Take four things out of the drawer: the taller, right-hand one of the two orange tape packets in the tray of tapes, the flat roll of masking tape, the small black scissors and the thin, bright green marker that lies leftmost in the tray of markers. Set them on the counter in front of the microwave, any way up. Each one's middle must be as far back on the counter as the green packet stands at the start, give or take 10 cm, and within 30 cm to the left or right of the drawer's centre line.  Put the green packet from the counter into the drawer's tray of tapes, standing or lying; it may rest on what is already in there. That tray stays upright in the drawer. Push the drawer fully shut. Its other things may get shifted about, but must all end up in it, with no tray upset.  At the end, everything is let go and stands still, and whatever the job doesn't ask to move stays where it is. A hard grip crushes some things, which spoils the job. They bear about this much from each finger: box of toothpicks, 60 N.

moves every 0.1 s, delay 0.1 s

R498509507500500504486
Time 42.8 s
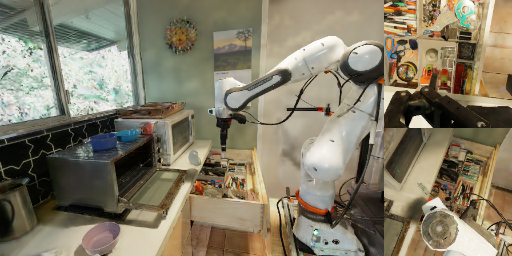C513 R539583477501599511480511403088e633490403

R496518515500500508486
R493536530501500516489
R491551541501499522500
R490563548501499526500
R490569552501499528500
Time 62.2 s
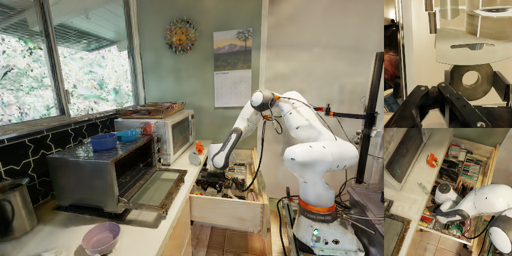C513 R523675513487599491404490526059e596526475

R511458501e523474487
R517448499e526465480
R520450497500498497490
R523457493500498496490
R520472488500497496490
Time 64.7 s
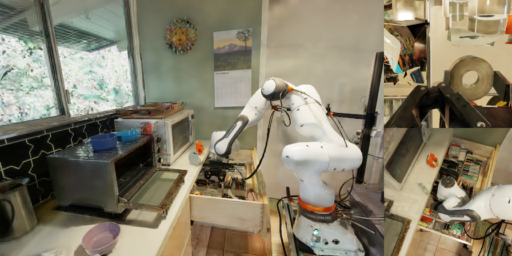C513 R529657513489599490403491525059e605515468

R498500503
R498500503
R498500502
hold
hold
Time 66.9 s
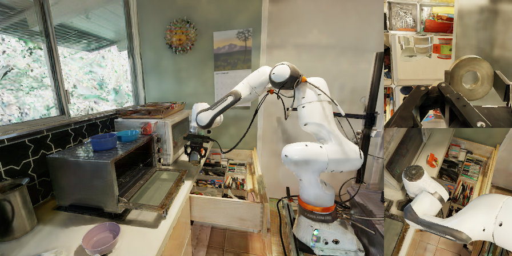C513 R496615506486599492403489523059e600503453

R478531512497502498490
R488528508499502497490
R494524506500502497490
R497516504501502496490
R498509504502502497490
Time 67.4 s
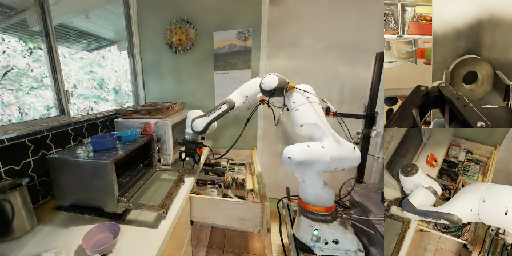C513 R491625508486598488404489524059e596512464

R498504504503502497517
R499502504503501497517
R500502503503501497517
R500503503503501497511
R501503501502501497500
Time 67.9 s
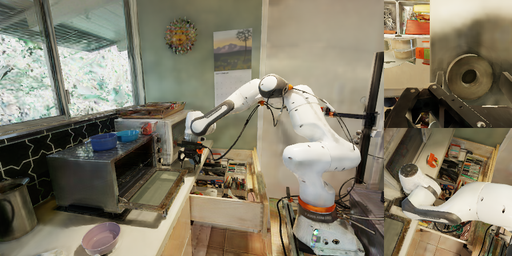C513 R490625509486598488404489524076e596513465

R501502501
hold
R502499501
R502499501
hold
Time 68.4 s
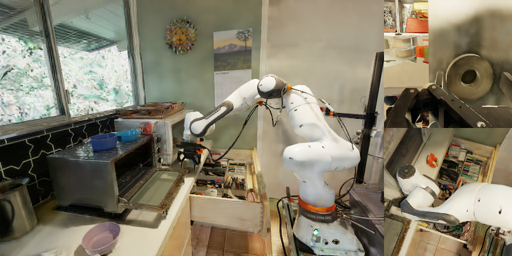C513 R490626509488599490404491525076e594513464

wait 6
R501487499
R501476499
R502452500503492500500
R503431500505484500500
R508420504510470500500
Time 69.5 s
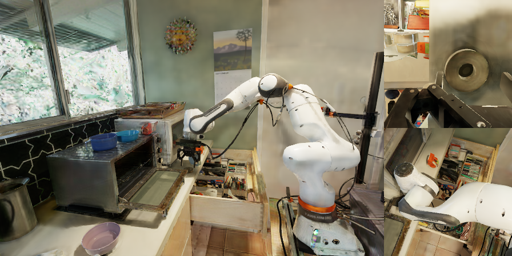C513 R490619510490599492403492521076e595511462

R514418507514460500500
R523435513516453500464
R531453519517450499464e529476474
R538477524516452499467e532483482
R541496527515454498478
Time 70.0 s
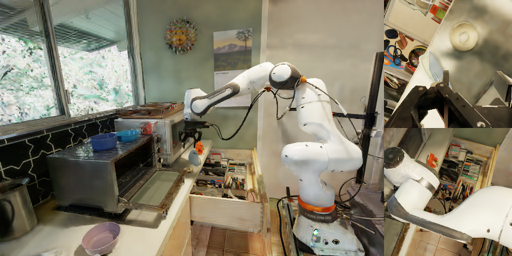C513 R496591518490599508407494464052e602502452

R532511521512464500489
R520519514509473501500
R508518503505483502500
R500512496503490502500
R495507494502493503500
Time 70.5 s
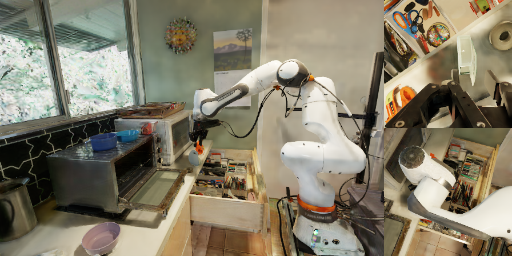C513 R506594525490598515422501438040e609500450

R494504495501495503500
R496504496501496503500
R497504497501497503500
R498504498501497503500
R499503498
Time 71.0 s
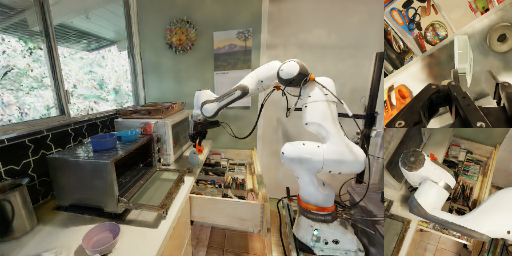C513 R505594524487598515424500435040e609499450

hold
hold
hold
hold
hold
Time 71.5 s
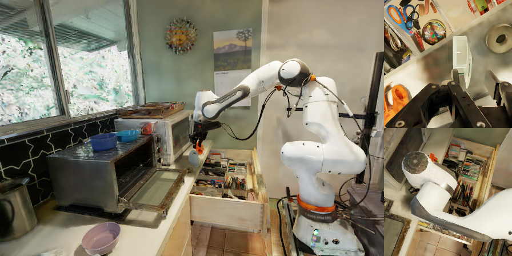C513 R505595524486598516425500434040e610500450

hold
R495508502500498500500
R491516503500495500500
R489525504499495500500
R489532504498497500500
R490533505
R490531506
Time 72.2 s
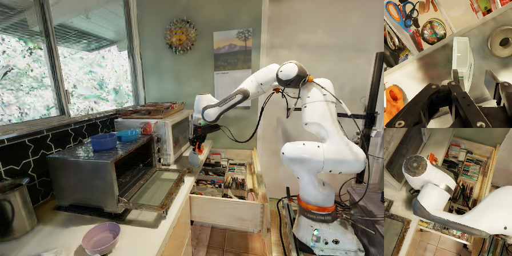C513 R504602524486598515428501430040e609502454

R491521506
R492511505
R493504505500502500460
R494500506501502500460
R494499506501503500463
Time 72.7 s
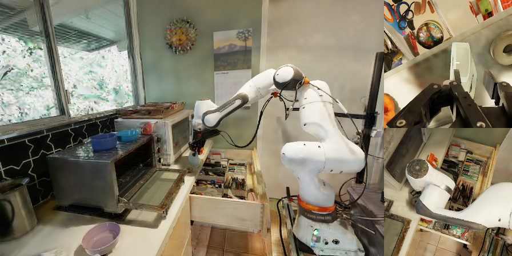C513 R503607524486598514429500429026e609505458

R495499506500503500474
R496499505500502500484
R497500503500501500495
hold
hold
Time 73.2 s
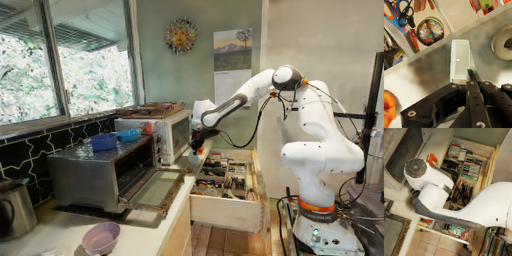C513 R501607526486598515428500431003e608505458

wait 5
R505491497
R509482495
R512475494
R516471492
R515478492
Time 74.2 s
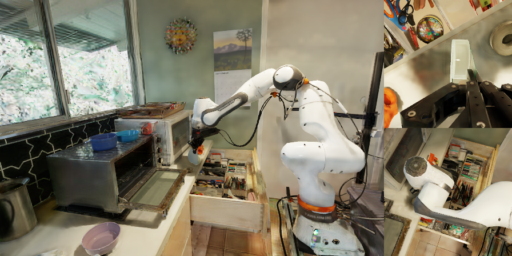C513 R502603526484598515427499431003e609505457

R513486491
R511495490
R509499489
R509500489
R509500489
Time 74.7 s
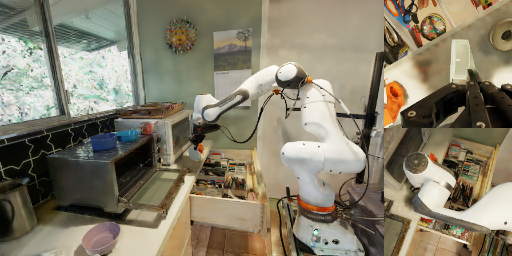C513 R503599527484597516427500431003e610503455

R508499491
R507499495
R504499497
hold
hold
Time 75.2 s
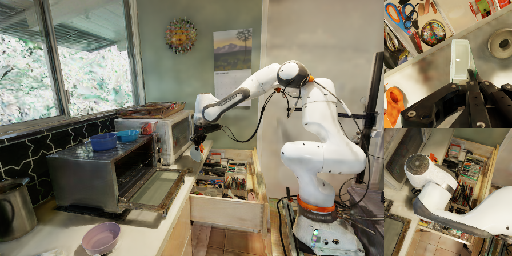C513 R505599524486598515428500431003e610501452

hold
R498500501
R498501501
R498501501
R498501501
R498501501
R498501501
R498501501
R508501497500494501497
R519501493500489501497
R540502484500478501497
